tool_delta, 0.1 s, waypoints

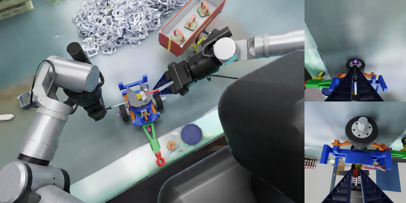R 16 788 338, -75 62 -21, 33 9 -94, 20. L -176 783 264, 4 100 -1, -34 2 94, 10. Camera 918, 0 94 35, 100 0 0

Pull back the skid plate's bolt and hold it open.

R500500501501501499499 L500501500500500500490
